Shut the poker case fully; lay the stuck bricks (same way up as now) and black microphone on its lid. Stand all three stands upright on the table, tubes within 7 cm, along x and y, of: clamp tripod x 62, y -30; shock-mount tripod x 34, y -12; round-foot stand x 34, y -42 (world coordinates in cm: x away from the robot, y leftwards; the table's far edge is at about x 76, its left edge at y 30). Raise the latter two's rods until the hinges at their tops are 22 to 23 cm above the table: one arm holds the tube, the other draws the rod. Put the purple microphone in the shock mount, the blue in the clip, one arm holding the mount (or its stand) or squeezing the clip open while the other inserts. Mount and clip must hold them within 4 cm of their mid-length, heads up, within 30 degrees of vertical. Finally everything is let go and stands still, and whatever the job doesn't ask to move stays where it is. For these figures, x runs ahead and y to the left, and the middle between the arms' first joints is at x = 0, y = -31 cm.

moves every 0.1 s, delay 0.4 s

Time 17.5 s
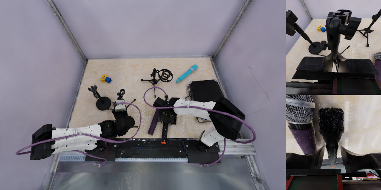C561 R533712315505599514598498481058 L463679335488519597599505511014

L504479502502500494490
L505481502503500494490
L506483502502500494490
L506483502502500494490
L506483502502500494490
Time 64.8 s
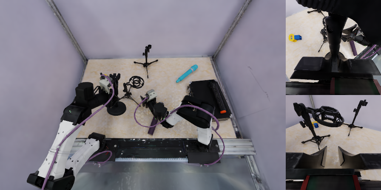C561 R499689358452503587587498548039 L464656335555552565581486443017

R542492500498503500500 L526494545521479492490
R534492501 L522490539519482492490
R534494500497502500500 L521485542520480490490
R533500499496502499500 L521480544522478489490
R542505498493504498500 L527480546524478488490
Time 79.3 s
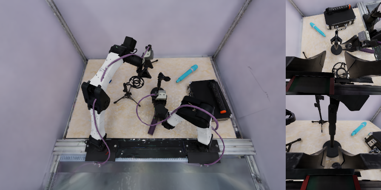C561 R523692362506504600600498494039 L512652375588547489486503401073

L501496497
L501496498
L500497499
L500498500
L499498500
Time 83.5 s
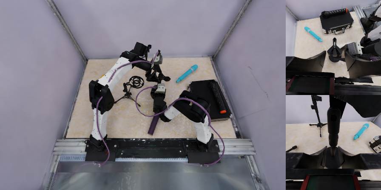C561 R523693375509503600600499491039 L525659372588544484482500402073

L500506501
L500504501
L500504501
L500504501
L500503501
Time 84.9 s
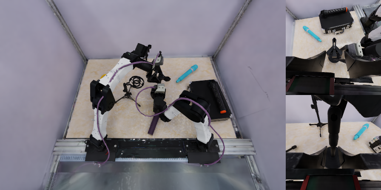C561 R523693375509504600600499491039 L526661371588544483481499402073

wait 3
R500500500500500500461 L500498500500500499467
R500500500500500500461 L500498500500500499467
R500500500500500500473 L499498500500500499460
R496500499500498499485 L500499499499501500466
R495500498500497499484 L500500498499501500460
R494500498500497499484 L501501496499501501470
R496505496498497497490 L501501495499501501475
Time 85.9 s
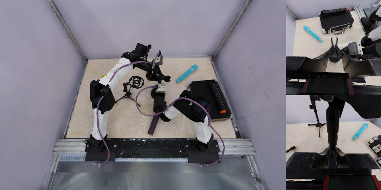C561 R524693375511504599599499489017 L525661372588544483482500402045

R497509495497497495490 L501501495499501501475
R499516493495497492490 L501501495499501501475
R501522492493497490490 L501501495
R501523492493497490490 L501501496
R503527491491497488490 L501500496
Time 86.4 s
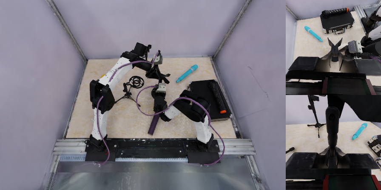C561 R525693376512503599599500488017 L525660373588544484482500402026

R504531490490497487490 L501501496
R505534489489497486490 L501501496
R505536488489497485490 L501501496
R506539487488497484490 L501500496
R507542487487497483490 L501500497
R508544486486497482490 L501500497
R508544486486497482490 L501500497
R508544486486497482490 L501500497
R508544486486497482490 L501500498
R508544486486497482490 L501500498
R508544486486497482490 L501500498
R508544486486497482490 L501500498
R508544486486497482490 L501500498
R508544486486497482490 L501500498
R508544486486497482490 L501500498
R508544486486497482490 L502494499500501499490
R508544486486497482490 L502488500501501498490
R508544486486497482490 L503480502502501498490
R508544486486497482490 L504473504503501496490
R508544486486497482490 L504466504504501495490
R508544486486497482490 L505459506505500493490
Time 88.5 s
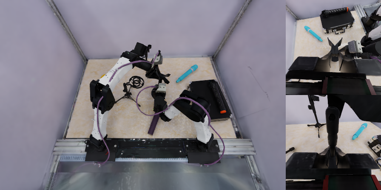C561 R525693375512503599599500488017 L525660373588545484482500402026

R508544486486497482490 L506453507506500491490
R508544486486497482490 L506447508506500489490
R508545486486497482490 L505448507507500487490
R508545486486497482490 L504448507507500486490
R508545486486497481490 L504449506508500486490
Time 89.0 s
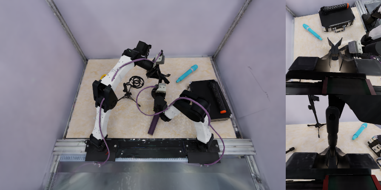C561 R525693376512503599599500488017 L525660373585550483481499402026

R508545486486497481490 L504448506508500485490
R508545486486497481490 L504448506508500485490
R508545486486497481490 L504448506508500485490
R509545486486497481490 L504449506507500486490
R508545486486497481490 L504450506508501486490
R509546486485497481490 L505452505508501486490
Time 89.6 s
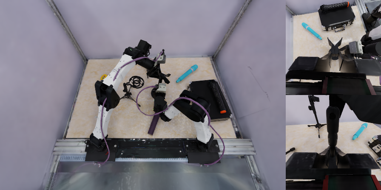C561 R525693376512503599599501488017 L526660373584552483481498402026

R510547485485498481490 L506461504509503487490
R511547485485498481490 L507469503509504487490
R511547485485499481490 L507470502509505488490
R512547485485499481490 L508471501510505488490
R511547485485499481490 L508474501510506489490
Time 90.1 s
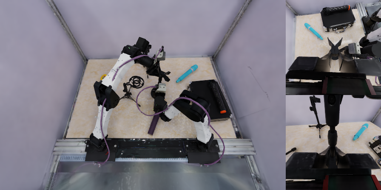C561 R524692376510502599599501490017 L525656374585551486485496401026

R511547485485499481490 L507479501510505491490
R511548485485499481490 L506485502509505493490
R511548485485498481490 L506491503508504494490
R510548485485498481490 L506495504507504495490
R510548485484498481490 L506498505507503496490
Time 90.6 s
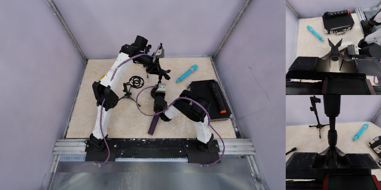C561 R524692376510502599599501490017 L525651374588546486485498401026

R510549485484498480490 L505498505506503497490
R510549485484497480490 L505499505506502498490
R509549485484497481490 L504499506506502498490
R509549485484497480490 L504499507506501498490
R509549485484497480490 L504500507505501499490
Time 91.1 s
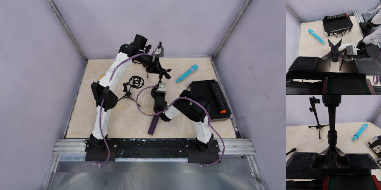C561 R524692376511502599599501489017 L526648373589543485483500401026

R509549485484497480490 L503500507505500499490
R508549485484497481490 L503500507505500499490
R508549485484497481490 L503500508505499499490
R508549485484497481490 L503500508504499499490
R504536489488497485490 L502502505502499500490
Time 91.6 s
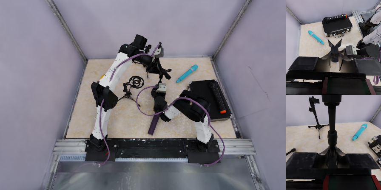C561 R525692376512502599599501488017 L526648373589542483481501402026

R501523492492497490490 L500504502500499502490
R499516494494497493490 L498506499498499503490
R497510496496497495490 L496508496496499504490
R496509496497497496490 L496509497495499504490
R496507496497497497490 L497510497495499504490
R496507496497497497524 L497510497495499504490
R496510495496497497524 L497513498494498504490
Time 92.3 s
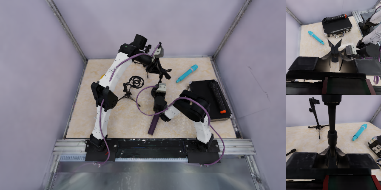C561 R524691376512501599599502488017 L526647373589542483481502402026

R497511495496497496523 L498514498494498505490
R500508496497499498500 L495522496488496508490
R502505496 L491532492481494513490
R503505497 L490538490478494514490
R503503497 L490537491479494514490
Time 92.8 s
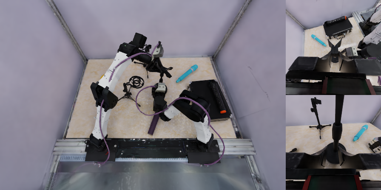C561 R523692376509502600600499491039 L527641374591537484477516404026

R503502497 L491535493482494513490
R504501497 L493532496486495511490
R503500498 L495528498489497509490
R503499499 L496521498491498506490
R501498489 L498513498495499503490
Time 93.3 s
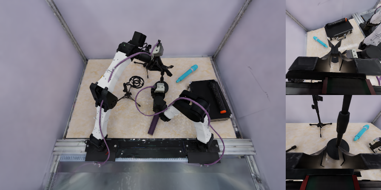C561 R522693376508503600600497492040 L526642372591539484478509403026

R500498478 L500505500
R504497465499501502500
R509490460499502505500
R512484470501504507500
R525483484498507509500
